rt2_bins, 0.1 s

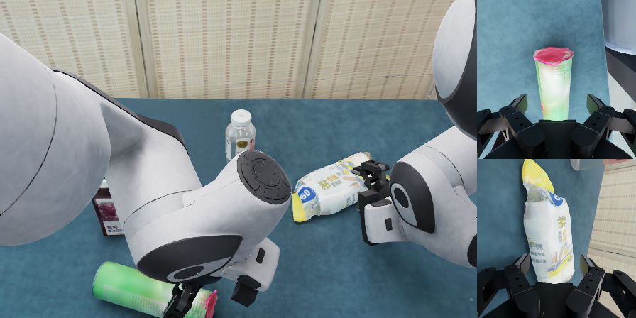R 527 -325 69, 78 22 -58, 56 17 81, 72. L 298 25 110, 10 33 -94, -94 34 2, 85. Camera -39 -33 765, 68 -5 -73, -4 -100 3

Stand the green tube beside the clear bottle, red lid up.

0 126 127 130 128 128 128 39 128 128 128 128 128 128 0
